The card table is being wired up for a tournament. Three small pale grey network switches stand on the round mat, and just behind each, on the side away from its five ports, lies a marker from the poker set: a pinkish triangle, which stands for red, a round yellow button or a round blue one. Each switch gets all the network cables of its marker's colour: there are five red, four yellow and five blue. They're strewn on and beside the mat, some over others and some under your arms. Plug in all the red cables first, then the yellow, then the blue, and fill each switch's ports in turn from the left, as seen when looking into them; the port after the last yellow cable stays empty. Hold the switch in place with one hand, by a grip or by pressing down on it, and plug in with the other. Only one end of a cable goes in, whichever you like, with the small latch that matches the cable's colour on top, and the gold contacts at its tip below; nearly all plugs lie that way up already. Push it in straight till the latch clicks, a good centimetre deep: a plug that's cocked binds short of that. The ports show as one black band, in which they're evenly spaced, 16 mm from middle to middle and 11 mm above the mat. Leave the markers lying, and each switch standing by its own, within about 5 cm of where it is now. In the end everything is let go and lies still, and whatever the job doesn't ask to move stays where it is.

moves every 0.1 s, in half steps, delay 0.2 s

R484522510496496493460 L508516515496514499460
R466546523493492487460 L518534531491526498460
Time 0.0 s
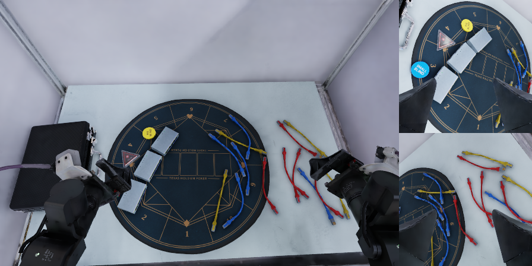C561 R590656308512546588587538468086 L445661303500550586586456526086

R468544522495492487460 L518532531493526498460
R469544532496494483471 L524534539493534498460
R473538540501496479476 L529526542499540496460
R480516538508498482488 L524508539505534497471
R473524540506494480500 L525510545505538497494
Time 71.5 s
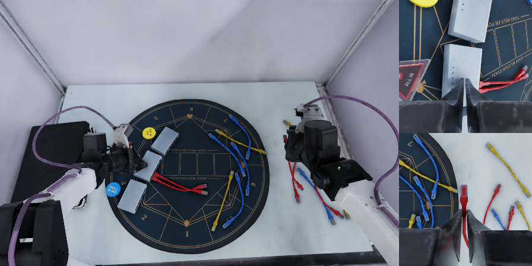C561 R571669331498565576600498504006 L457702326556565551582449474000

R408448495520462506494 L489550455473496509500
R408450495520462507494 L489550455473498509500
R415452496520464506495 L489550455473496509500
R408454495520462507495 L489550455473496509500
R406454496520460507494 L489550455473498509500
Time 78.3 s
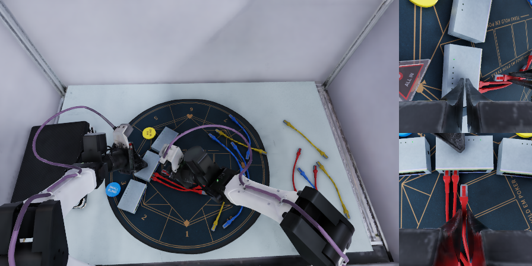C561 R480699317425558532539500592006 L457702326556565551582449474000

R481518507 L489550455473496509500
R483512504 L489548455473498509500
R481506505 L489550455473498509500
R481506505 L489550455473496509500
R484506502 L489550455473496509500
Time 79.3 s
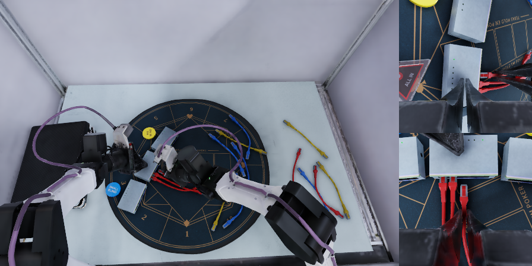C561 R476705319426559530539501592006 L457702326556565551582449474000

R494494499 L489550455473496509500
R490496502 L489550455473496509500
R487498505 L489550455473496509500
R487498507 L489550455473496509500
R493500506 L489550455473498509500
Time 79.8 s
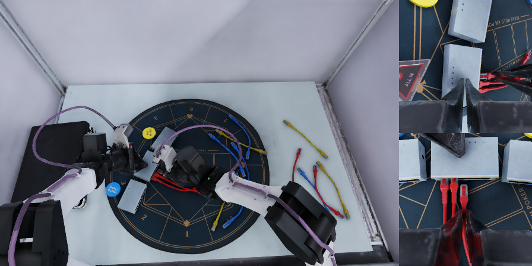C561 R474704319425559531539501592006 L457702326556565551582449474000

L489550455473496509500
L489550455473498509500
L489550455473498509500
L489550455473496509500
L489550455473496509500
L489550455473496509500
L489550455473498509500
R499498502 L489550455473498509500
L489550455473496509500
L489550455473496509500
L489550455473496509500
L489550455473498509500
L489550455473496509500
L489550455473496509500
L489550455473498509500
L489550455473498509500
R500502502 L489550455473496509500
R497502503 L489550455473496509500
R497502503 L489550455473496509500
R495502503 L489550455473496509500
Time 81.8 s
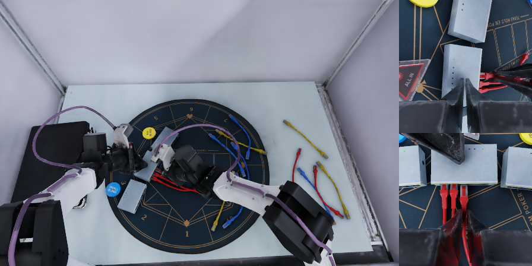C561 R473704320425558531539500592006 L457702326556565551582449474000

R489494505502500501495 L489550455473496509500
R479486507505498505494 L489550455473498509500
R472476511506498509494 L489550455473496509500
R466468512509498510494 L489550455473498509500
R470468511509498510494 L489550455473496509500
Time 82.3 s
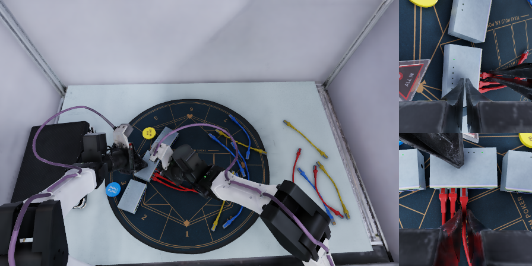C561 R471705321424558531539500592006 L457702326556565551582449474000

R477468508509498510494 L489550455473496509500
R483476506506498509494 L489550455473496509500
R487480505505498505494 L489550455473498509500
R489486505503500503494 L489550455473498509500
R492490502 L489550455473496509500
R496496501500500502494 L489550455473498509500
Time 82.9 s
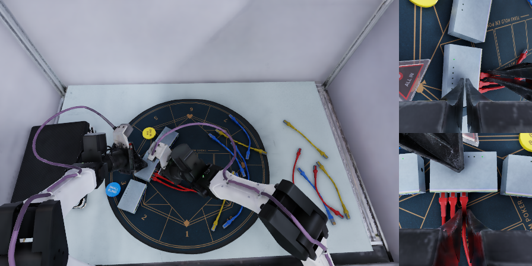C561 R471704321424558531539500592006 L457702326556565551582449474000

R500500500500500500494 L489550455473498509500
R500502498 L489550455473498509500
L489550455473496509500
L489550455473496509500
L489550455473498509500
L489550455473498509500
L489550455473496509500
L489550455473496509500
L489550455473498509500
L489550455473498509500
R502502500500500498514 L489550455473496509500
R502502500500500498506 L489550455473496509500
R507496496500500498505 L489550455473498509500
R511490493 L489550455473496509500
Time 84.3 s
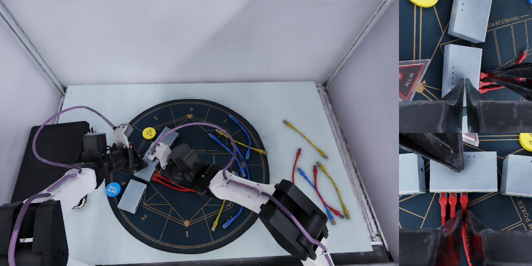C561 R471704321425558531539500592011 L457702326556565551582449474000

R515442492 L489550455473496509500
R520396489 L489550455473498509500
R543370492500508498500 L489550455473498509500
R561342498502514501500 L489550455473498509500
R552364504505514505500 L489548455473496509500
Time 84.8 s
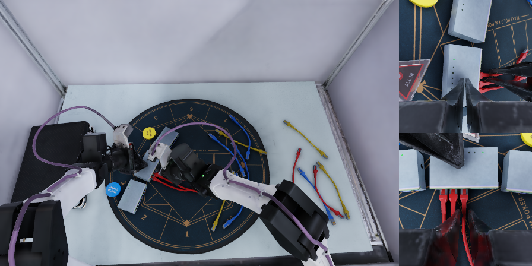C561 R472703320426560531539501592012 L457702326556565551582449474000

R571414504500522502500 L489550455473496509500
R596476506495530495500 L489550455473498509500
R612516506489534490500 L489550455473498509500
R622514510492540492500 L489550455473496509500
R615490516498540499500 L489550455473498509500
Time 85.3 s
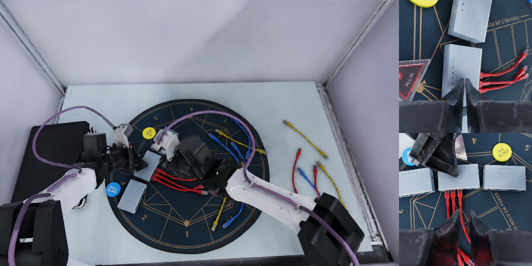C561 R479684320427556539547499588012 L457702326556565551582449474000

R607474515503540503500 L489550455473498509500
R606466520505540505500 L489550455473498509500
R606470522505542505500 L489550455473498509500
R603478518503540503500 L489550455473496509500
R609484517503542503500 L489550455473496509500
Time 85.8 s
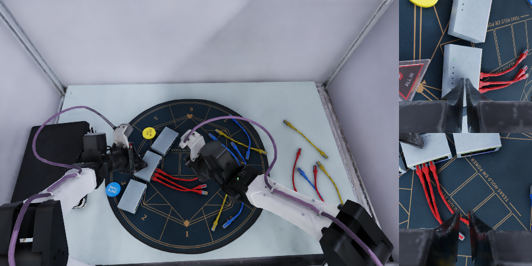C561 R499687322440560554567500574012 L457702326556565551582449474000

R611486516503542503500 L489550455473498509500
R608486513502540501500 L489550455473498509500
R609486515504542501500 L489550455473498509500
R610486515504542501500 L489550455473496509500
R608490511502540501500 L489550455473496509500
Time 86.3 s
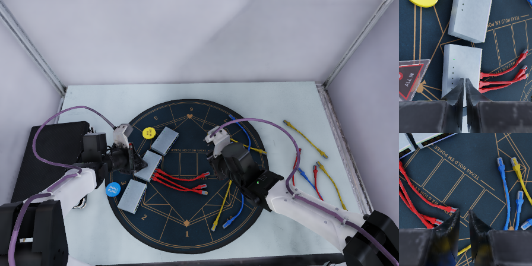C561 R517687326454559566582500557012 L457702326556565551582449474000

R611492510502540501500 L489550455473498509500
R613492510502542501500 L489550455473498509500
R609496507502540500500 L489550455473498509500
R611496506502542500500 L489550455473498509500
R612498506502542500500 L489550455473496509500
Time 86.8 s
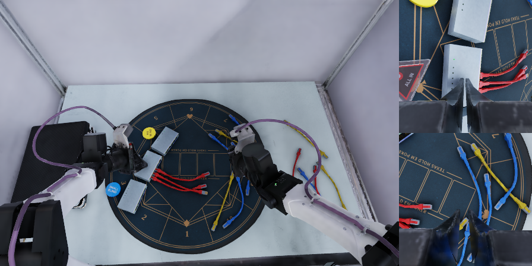C561 R532687328468558575592500539012 L457702326556565551582449474000

R612500504500540500500 L489550455473496509500
R614498503500540500500 L489550455473498509500
R614498503502540500500 L489550455473498509500
R609500498500540498500 L489550455473498509500
R610504496500540498500 L489550455473496509500
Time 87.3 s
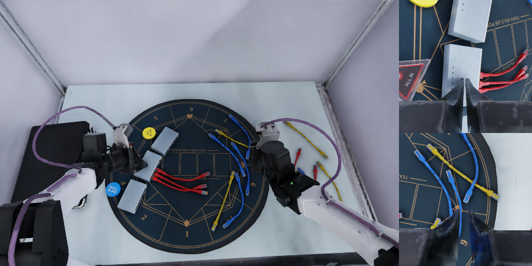C561 R550687331486558581599500517012 L457702326556565551582449474000

R610504496500540498500 L489550455473496509500
R609506492498540499500 L489550455473498509500
R612504494500540498500 L489550455473498509500
R612502494500540498500 L489550455473496509500
R607504491498540499500 L489550455473496509500
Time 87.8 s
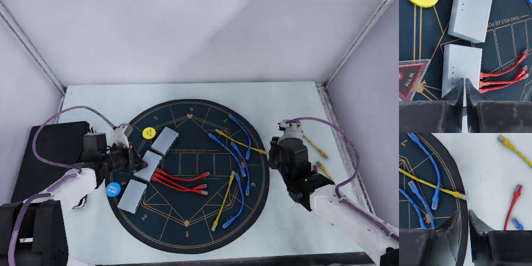C561 R569687335507557582600500492012 L457702326556565551582449474000

R607512491498544499500 L489550455473498509500
R602518490498544499500 L489550455473498509500
R588520489497538497500 L489550455473496509500
R565538488495528497500 L489550455473496509500
R542548488495516497500 L489550455473498509500
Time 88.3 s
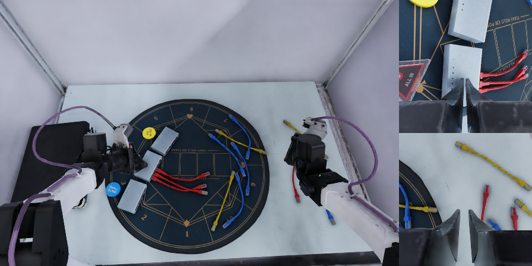C561 R585687336523556579596501471012 L457702326556565551582449474000

R530554487495510497500 L489550455473498509500
R526554481495508497500 L489550455473498509500
R525546484495506497500 L489550455473496509500
R523536484497506497500 L489550455473496509500
R523530486498506499500 L489550455473498509500
